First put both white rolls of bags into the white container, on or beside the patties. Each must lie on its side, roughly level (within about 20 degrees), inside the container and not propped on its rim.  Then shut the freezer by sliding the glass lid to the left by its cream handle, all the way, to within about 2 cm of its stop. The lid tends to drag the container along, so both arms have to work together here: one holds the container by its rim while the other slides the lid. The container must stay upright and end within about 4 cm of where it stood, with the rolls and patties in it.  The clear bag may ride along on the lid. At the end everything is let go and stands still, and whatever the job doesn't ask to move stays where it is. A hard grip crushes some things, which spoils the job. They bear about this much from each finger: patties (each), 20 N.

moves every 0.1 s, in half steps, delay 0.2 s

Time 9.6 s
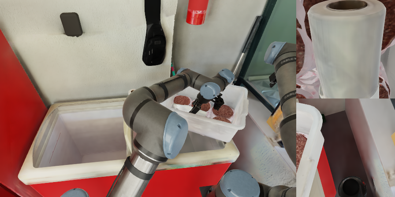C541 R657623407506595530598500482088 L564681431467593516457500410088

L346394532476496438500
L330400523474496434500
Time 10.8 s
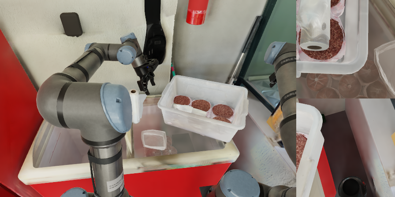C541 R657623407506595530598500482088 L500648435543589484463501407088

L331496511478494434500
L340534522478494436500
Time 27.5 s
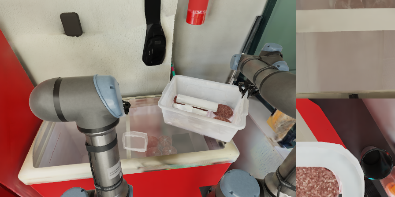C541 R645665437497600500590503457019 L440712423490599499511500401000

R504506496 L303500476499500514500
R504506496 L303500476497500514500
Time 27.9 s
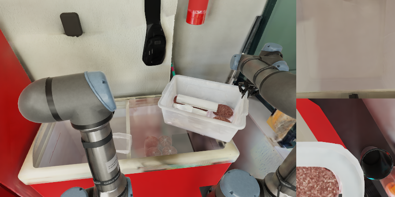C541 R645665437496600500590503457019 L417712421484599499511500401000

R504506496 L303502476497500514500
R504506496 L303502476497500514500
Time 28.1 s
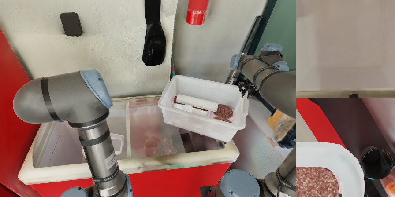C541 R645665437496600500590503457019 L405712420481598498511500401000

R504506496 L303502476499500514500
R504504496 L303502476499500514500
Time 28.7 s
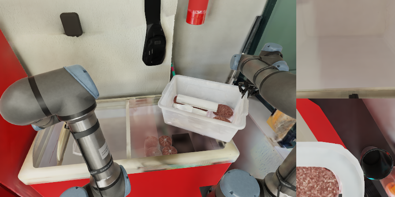C541 R645665437496600500590503457019 L370712416473596498511500401000

R486488493501500488490 L377500484497500508500
R484486493501500488490 L401500488
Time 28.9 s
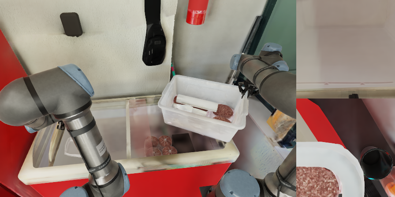C541 R644665437497600500590502457019 L360712414472596497511500401000

R486488493501500488490 L428500491
R488490493501500490490 L450502495
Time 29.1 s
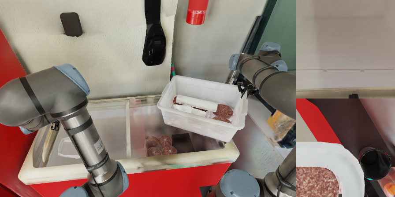C541 R643664437500600501590501457019 L353712414470595497511500401000

R494494496501502492490 L468502496
R498498496 L482502499
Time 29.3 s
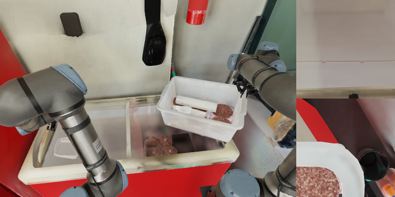C541 R642663437502600501590499457019 L349712413470595496511500401000

R498498496 L490502499
R498498496 L494502500
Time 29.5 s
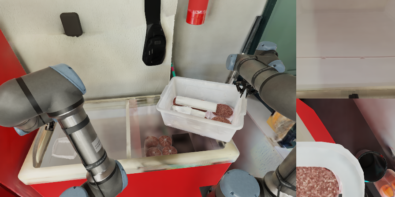C541 R642663437504600501590497457019 L347712413469595496511500401000

R498498496 L496502500
R500498496
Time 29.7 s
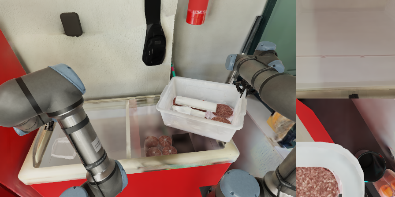C541 R642663436504600501590497457019 L347712413469595496511500401000

R500498496
hold
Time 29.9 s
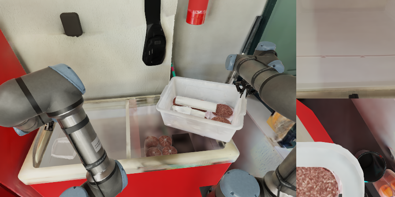C541 R642663436504600501590497457019 L347712413469595496511500401000

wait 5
R500498498498500500540 L504494500
R500498498498500500540 L510486501
R500488498498500500540 L528464498500498496540
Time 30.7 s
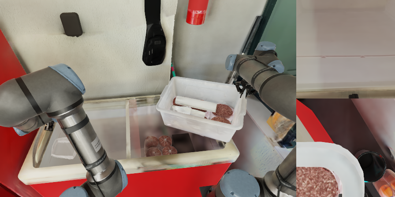C541 R642663436504600501590497457019 L347712413469595496511500401000

R500480498500500500540 L548442497502498494540
R504454496500500500540 L578410495503500486540
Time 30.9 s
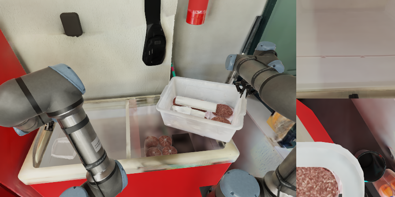C541 R642663436504600500590497457028 L347711413469595496511499401000

R506432492500500500540 L603384490503500480540
R515392483500500500530 L621362486504500476540
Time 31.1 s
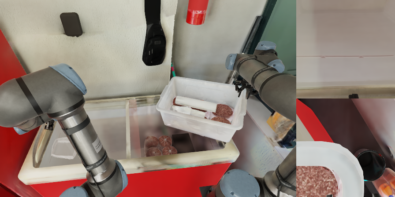C541 R642662436504600500590496457058 L350707413471596497511500401011

R524362473500500500529 L634346480504500472540
R530346466502500500521 L630348480504500472540
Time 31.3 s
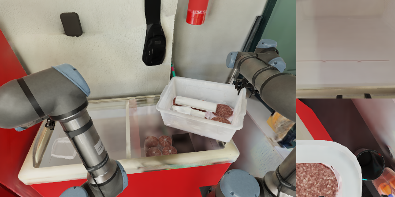C541 R642659436504600500590496457063 L354702412474596497511500401032

R533340460502500500507 L624354480504500472540
R528362464 L601380484503500478540
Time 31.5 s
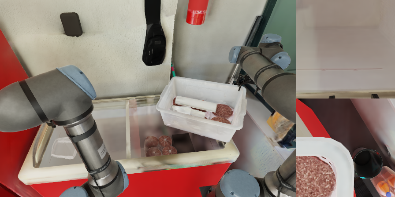C541 R643649434504600500590496457087 L364691411481598498511500401046

R524388467 L581406487501500482529
R517424477 L555438491501500488514
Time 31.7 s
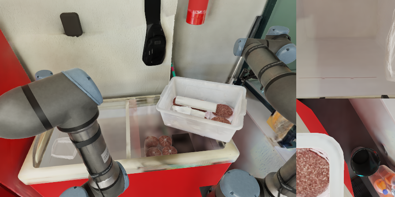C541 R645640432504600500590497457088 L371682410486599498511500401074

R511452485 L534462494501500492508
R507472490 L520478497
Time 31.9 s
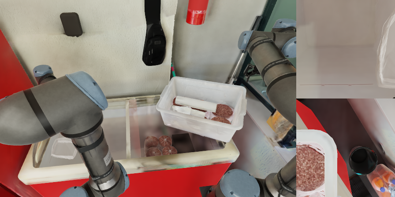C541 R647634430504600500590497457088 L375677409490599499511500401084

R504484494 L512488499
R502490496 L508494501
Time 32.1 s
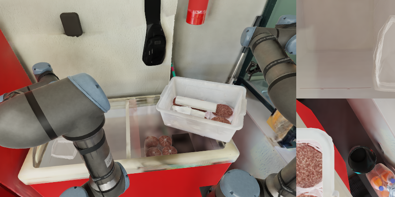C541 R647632430504600500590497457088 L376676409491600499511500401087

R502494498 L506496500
L506498500
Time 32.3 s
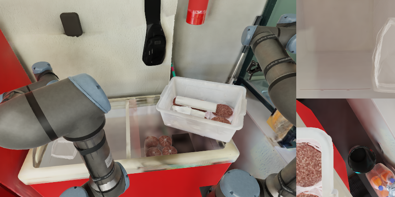C541 R647631429504600501590497457088 L377675409491600499511500401087

L504498500
hold
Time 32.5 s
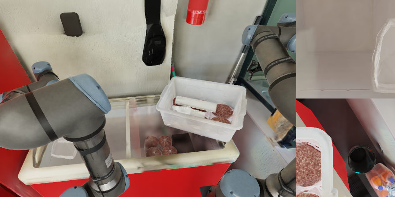C541 R648630429504600501590497457088 L377674409492600499511500401087

hold
hold
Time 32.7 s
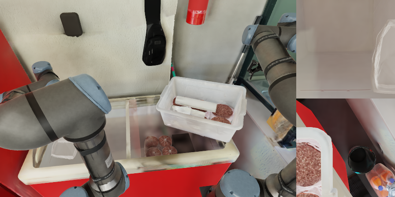C541 R648630429504600501590497457088 L378674409492600499511500401087

hold
hold
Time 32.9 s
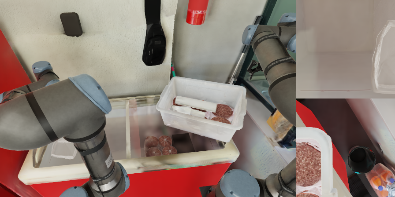C541 R648630429504600501590497457088 L378674409492600499511500401087

hold
hold
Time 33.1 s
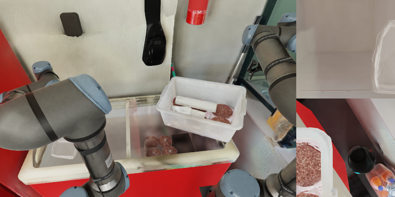C541 R648630429504600501590497457088 L378674409492600499511500401087

hold
hold
